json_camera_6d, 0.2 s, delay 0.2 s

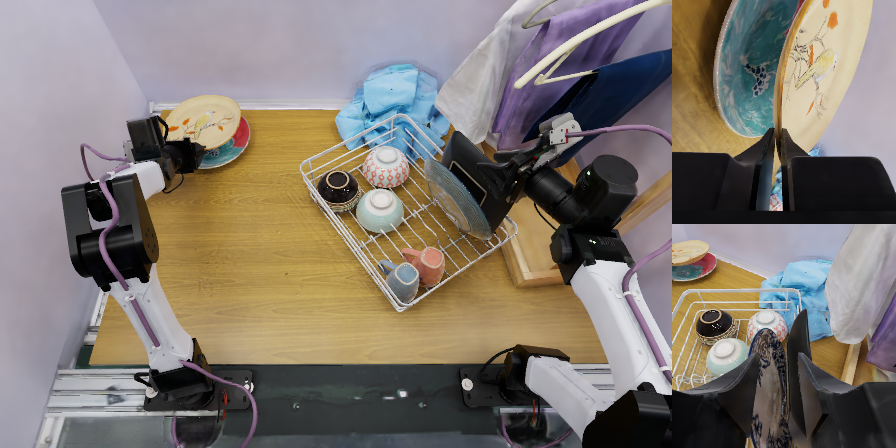R 280 -114 730, -53 -70 48, 84 -48 24, 35. L -335 -182 992, -2 -37 93, -1 -93 -37, 6. Camera 853, 0 -49 -87
{"right": {"position": [0.280, -0.114, 0.730], "rotation": [-0.061, -0.537, -0.841, 0.844, -0.477, 0.243], "gripper": 0.035}, "left": {"position": [-0.335, -0.182, 0.992], "rotation": [-1.000, 0.018, -0.012, -0.013, -0.928, -0.373], "gripper": 0.006}}

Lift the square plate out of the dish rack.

{"right": {"position": [0.301, -0.128, 0.739], "rotation": [0.056, -0.577, -0.814, 0.885, -0.349, 0.308], "gripper": 0.036}, "left": {"position": [-0.336, -0.179, 0.995], "rotation": [-1.000, 0.026, -0.007, -0.022, -0.933, -0.360], "gripper": 0.000}}
